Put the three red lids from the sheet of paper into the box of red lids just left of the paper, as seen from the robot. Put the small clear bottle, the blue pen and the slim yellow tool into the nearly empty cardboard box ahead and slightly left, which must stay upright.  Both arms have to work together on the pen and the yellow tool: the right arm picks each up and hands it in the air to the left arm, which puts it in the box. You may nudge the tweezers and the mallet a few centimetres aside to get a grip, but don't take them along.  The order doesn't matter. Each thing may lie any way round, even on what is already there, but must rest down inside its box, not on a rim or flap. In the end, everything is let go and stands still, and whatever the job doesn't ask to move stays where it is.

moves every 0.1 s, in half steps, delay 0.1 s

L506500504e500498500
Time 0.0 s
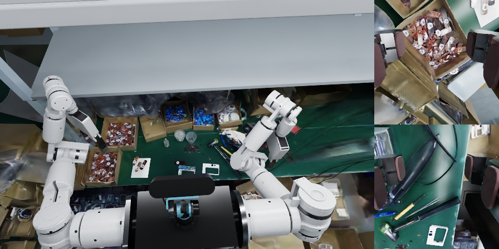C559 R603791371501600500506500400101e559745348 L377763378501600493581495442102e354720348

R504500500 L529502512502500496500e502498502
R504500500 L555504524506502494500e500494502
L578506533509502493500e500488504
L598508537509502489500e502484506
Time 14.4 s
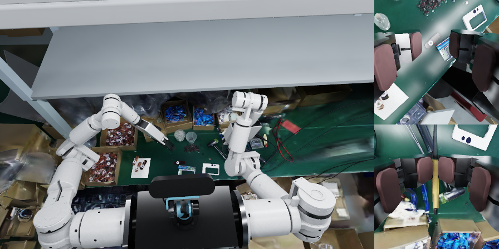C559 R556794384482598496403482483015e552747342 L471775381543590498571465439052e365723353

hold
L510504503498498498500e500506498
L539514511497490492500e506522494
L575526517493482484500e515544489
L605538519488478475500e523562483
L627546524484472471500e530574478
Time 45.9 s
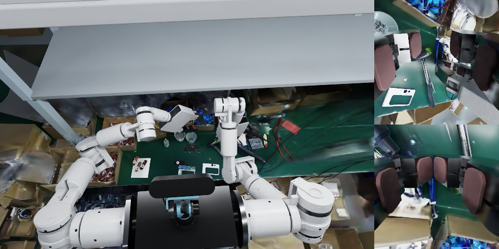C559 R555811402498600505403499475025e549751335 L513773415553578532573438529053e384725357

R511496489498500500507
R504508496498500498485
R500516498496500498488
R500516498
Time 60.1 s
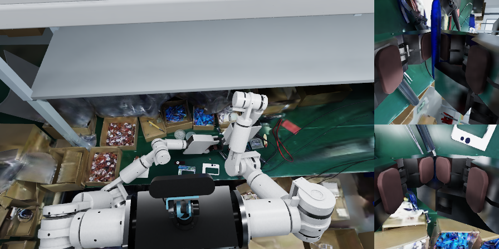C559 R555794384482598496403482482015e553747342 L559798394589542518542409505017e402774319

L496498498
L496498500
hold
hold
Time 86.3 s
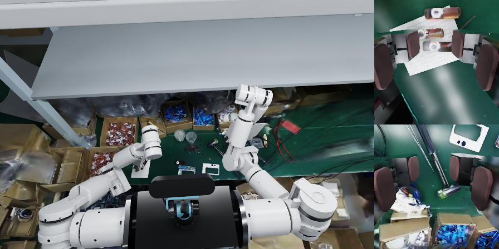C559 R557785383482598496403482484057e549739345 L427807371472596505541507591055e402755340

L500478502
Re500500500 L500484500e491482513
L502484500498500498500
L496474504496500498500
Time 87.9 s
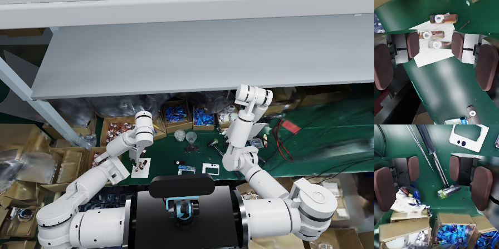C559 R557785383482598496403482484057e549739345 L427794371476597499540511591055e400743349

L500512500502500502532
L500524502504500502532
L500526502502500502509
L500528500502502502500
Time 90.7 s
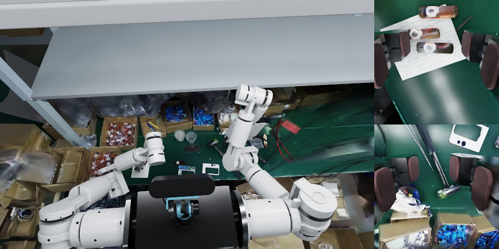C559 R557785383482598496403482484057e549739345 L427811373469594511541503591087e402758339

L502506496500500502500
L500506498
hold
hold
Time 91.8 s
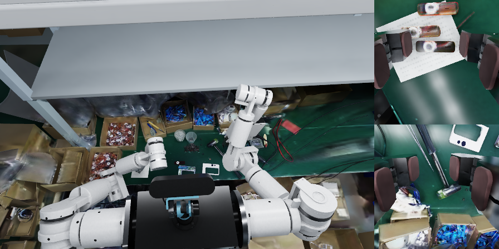C559 R557785383482598496403482484057e549739345 L428814372468594514543502590081e403761336

L500506500500500500489e511512487
L500506500500500500489e515514483
L502506496500500500494
L500504498500500500493
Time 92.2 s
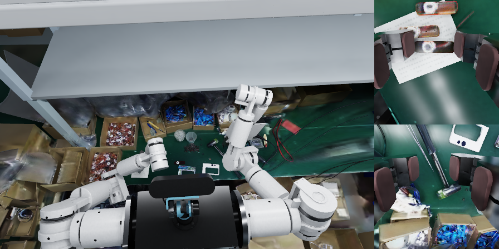C559 R557785383482598496403482484057e549739345 L428815372468594514543501590067e404763334

L500506500500498500491
L500506500500500500493
L500506498e511510487
Le515510487
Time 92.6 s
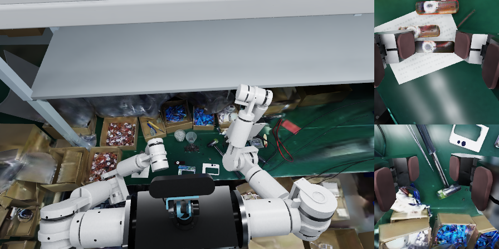C559 R557785383482598496403482484057e549739345 L428816372468594515543501590053e404763333

L502500496
L500496500
L500494500
L500492500
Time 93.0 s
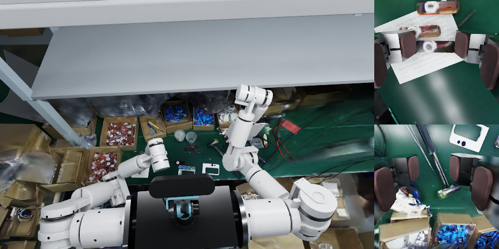C559 R557785383482598496403482484057e549739345 L428815372468594514543501590056e405764332

Re500500500 L502494500e506498500
L502488500e508496503
Re500500500 L500490500e499492508
Re500500500 Le489490513
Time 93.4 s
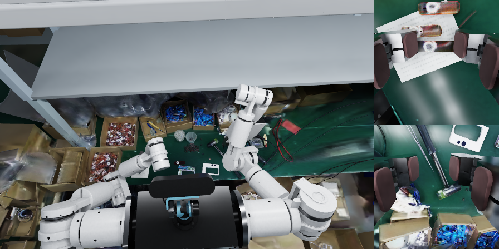C559 R557785383482598496403482484057e549739345 L428814371468594514543502590056e406764332

L500490502
Re500500500 L498490502e495490512
Re500500500 L500496500e489488513
L500486500496498498500
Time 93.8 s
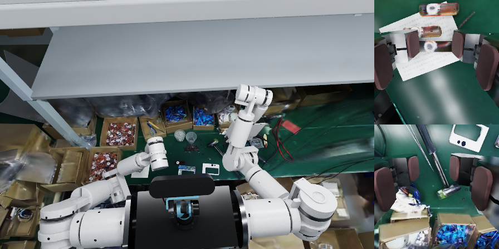C559 R557785383482598496403482484057e549739345 L428812371468594514543502590056e405761335

Re500500500 L500486502e495486514
L500484502494500496500
Re500500500 L498488502e493486514
L500482502494498496500
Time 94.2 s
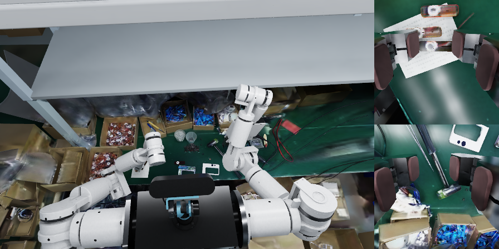C559 R557785383482598496403482484057e549739345 L428809371470595510543504590056e403758338

Re500500500 L500486502e493482516
L502484502496500496500
L498476502492500495500
Re500500500 L500486502e491480517
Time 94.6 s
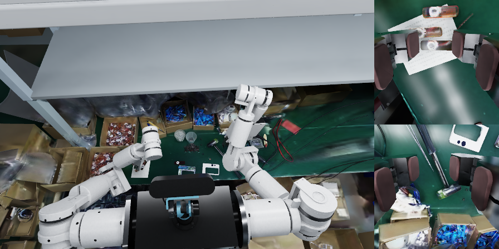C559 R557785383482598496403482484057e549739345 L428806371473596506542507590056e403755341

L500484502
L498474502498500500500
Re500500500 L502484500e491480515
L502484502
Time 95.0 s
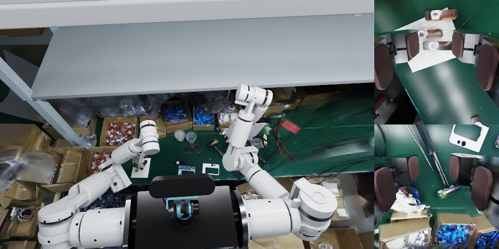C559 R557785383482598496403482484057e549739345 L428802371474596503542509590056e402751343

L496474504498500498500
L500472502
Re500500500 L500484500e487478515
L502484500498500498500e485474519
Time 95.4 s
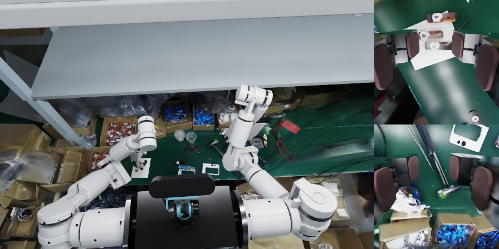C559 R557785383482598496403482484057e549739345 L428798371475597502542509590056e402748346

L496474504496498500500
L500476502
L502488500
Le490492505
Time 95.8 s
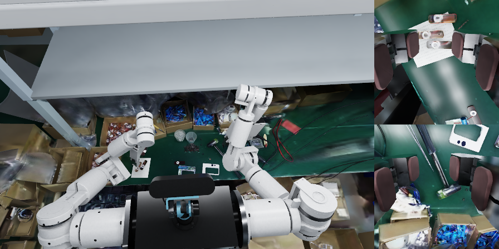C559 R557785383482598496403482484057e549739345 L428794372475597500542511590056e401744349

Le488492505
hold
hold
hold
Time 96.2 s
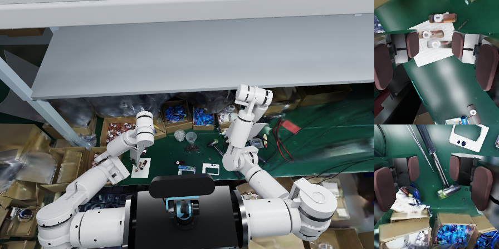C559 R557785383482598496403482484057e549739345 L428794371475597500542511590056e400743349

L500512500502502500529
L500524500502502500529
L498528500502500502508
L498528500
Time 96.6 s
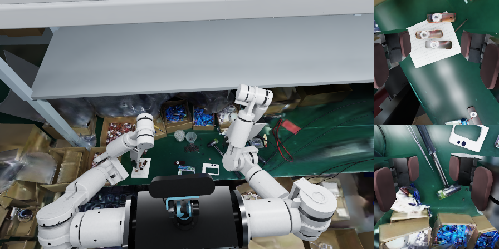C559 R557785383482598496403482484057e549739345 L428796372475597501542510590085e399744349

L500528498504500502500
L500528498
L498526498502502502500
L498520500
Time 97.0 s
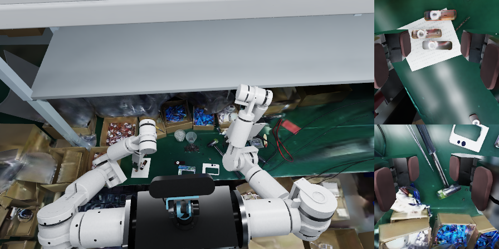C559 R557785383482598496403482484057e549739345 L428802372474596504542508590085e397747347

L500518500504500502500
L498518500506500504500e515528479
L498520498506500504500e520534475
L504520494504500502500
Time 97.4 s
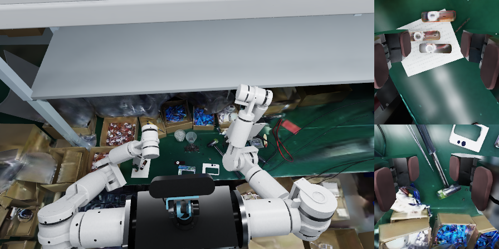C559 R557785383482598496403482484057e549739345 L427806372471596507542506591085e397750345

L502516498504502502500
L500512500
L500512498504500502500e517524479
L500510498e522528475
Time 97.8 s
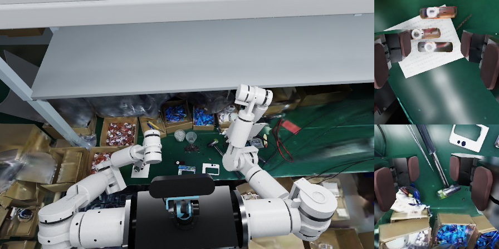C559 R557785383482598496403482484057e549739345 L428809372470595510542504590085e399754342

L502512494502500502500
L500510498
L500508500502502502500
L500508500e513518483
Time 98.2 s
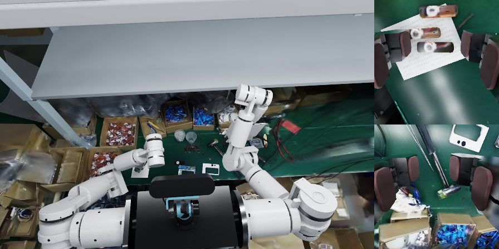C559 R557785383482598496403482484057e549739345 L428811372468594512543503590085e401757339

L500506500502500500500e515520481
L504508496
L502506498
L500504500
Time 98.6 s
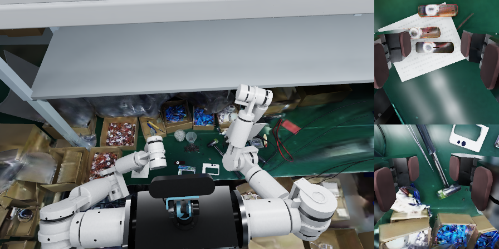C559 R557785383482598496403482484057e549739345 L428813372468594513543502590085e402760336

L500504500
L500504500e511512487
L500506500e513514485
L502508496
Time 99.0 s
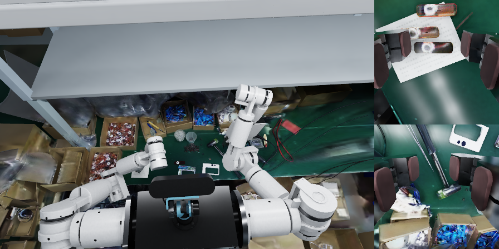C559 R557785383482598496403482484057e549739345 L428813372468594514543501590085e403761335

L500506498
L500504500
L500504500
L500506500e509510489
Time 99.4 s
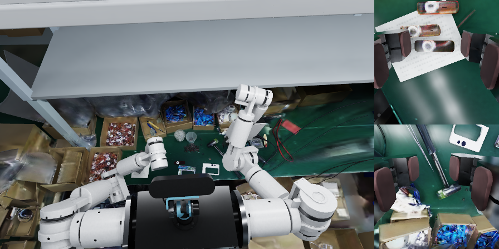C559 R557785383482598496403482484057e549739345 L428814372468594513543502590085e404762334

L500504500e511512487
L500504498
L498506496
hold
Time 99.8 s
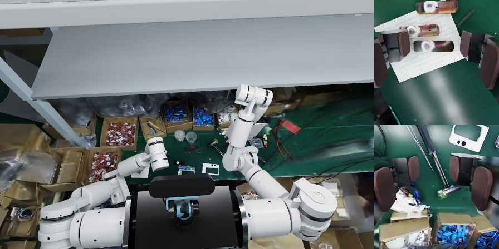C559 R557785383482598496403482484057e549739345 L428814372468594514543501590085e405763333

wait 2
L504490506
L509480511
L513478513
L513478515
L511482513
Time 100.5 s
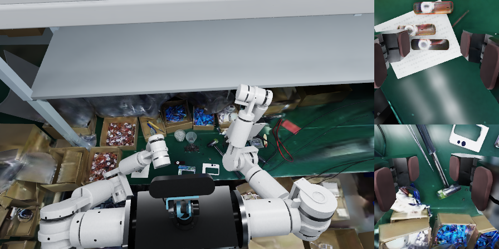C559 R557785383482598496403482484057e549739345 L430812374468594513543502590085e407761335

L506490506
hold
hold
hold
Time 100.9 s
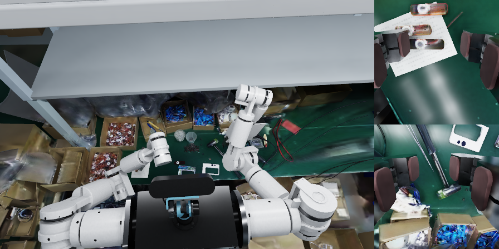C559 R557785383482598496403482484057e549739345 L431810375468594513543502590085e409759336

Le500500500
L500502498494500494500e498502498
L502502494487500485500e496506494
L503502490483498479500e497508492
L503502488482498473500e495510490
L505504488482498469500e495512488
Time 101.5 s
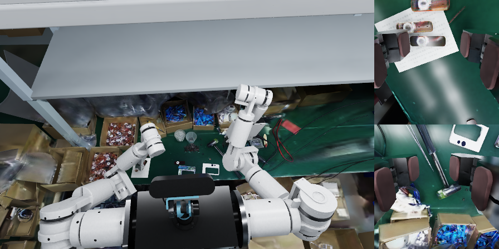C559 R557785383482598496403482484057e549739345 L431810374480598504543505590085e408760335

L505502488482496467500e495512486
L505500488484496465500e497512484
L503500490488498465500e499514482
L503500492492498467500e499512484
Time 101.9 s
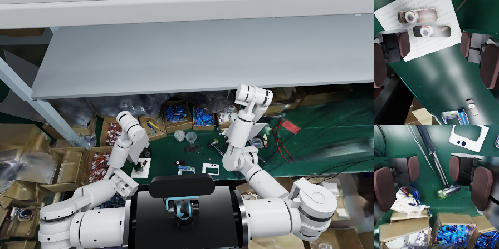C559 R557785383482598496403482484057e549739345 L432810372505600492544505590085e407763332

L502498494496496472500e499510486
L500498496497496480500e501508488
L500500498499498488500e500504494
Le500502498
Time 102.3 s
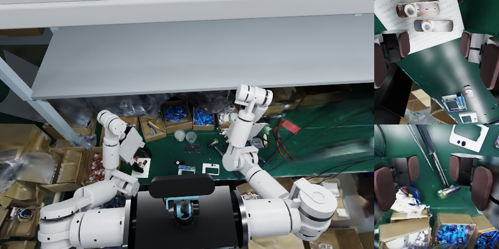C559 R557785383482598496403482484057e549739345 L432810371524597489544500590085e407765329

hold
hold
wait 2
L498502498
L498506498
